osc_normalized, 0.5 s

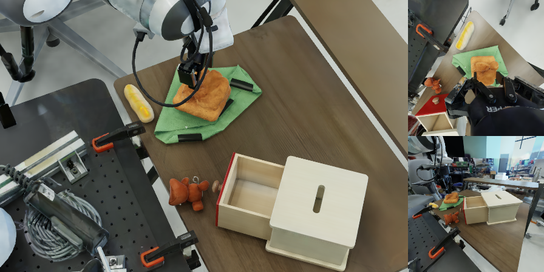R 497 188 93, 0 -1 -100, 73 69 -1, 60. Camera 179 -639 1265, 20 50 -85, 93 -36 1

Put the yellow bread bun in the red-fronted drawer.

[-0.593, 0.287, -0.157, 0.001, 0.000, -0.646, -0.23]
